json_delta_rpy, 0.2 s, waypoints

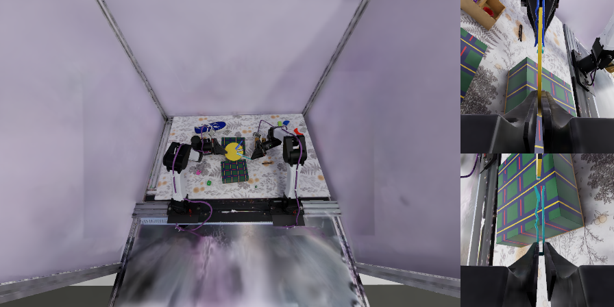R 309 -119 86, -27 92 -28, 73 1 -68, 7. L 337 57 119, 3 -100 1, -70 -1 72, 3. Camera -169 10 958, 50 2 -86, 0 -100 -2

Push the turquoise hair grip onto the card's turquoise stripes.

{"right": {"position": {"x": 4.5, "y": 9.9, "z": 3.5}, "rotation": {"roll": 2.5, "pitch": -1.5, "yaw": -0.3}, "grip": 0.00}, "left": {"grip": 0.00}}
